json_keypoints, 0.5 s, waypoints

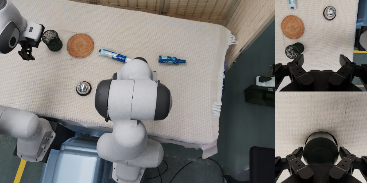R 350 -204 35, -1 0 -100, -100 -9 1, 85. L 332 261 320, -1 -1 -100, -100 -2 1, 85. Camera -52 -291 1353, 28 6 -96, 23 -97 0
{"right": {"points": [350.6, -204.4, 154.8, 402.2, -199.3, 34.5, 297.6, -208.3, 35.1]}, "left": {"points": [333.2, 262.7, 440.3, 280.0, 259.9, 320.7, 384.9, 262.2, 320.0]}}

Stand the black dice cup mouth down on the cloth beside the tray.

{"right": {"points": [355.6, -206.8, 156.4, 382.0, -204.1, 36.4, 329.5, -209.5, 36.4]}}
